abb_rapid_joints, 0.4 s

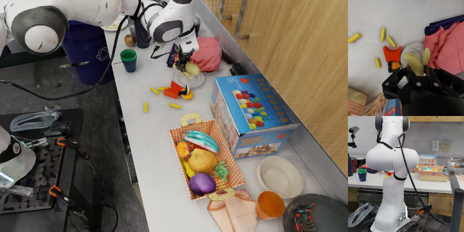R joints 24 46 2 -78 5 132 57, 693 354 105, 10 16 -98, 55 82 19, 42. Camera 539 -469 800, 8 62 -78, 99 -12 0
MoveAbsJ [23.9,45.6,2.2,-78.3,4.5,132.4,56.6], vmax, fine, tool0;
g_MoveTo 42.3;

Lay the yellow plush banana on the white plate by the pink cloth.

MoveAbsJ [25.5,53.7,1.8,-66.0,2.7,127.5,56.1], vmax, fine, tool0;
g_MoveTo 3.1;
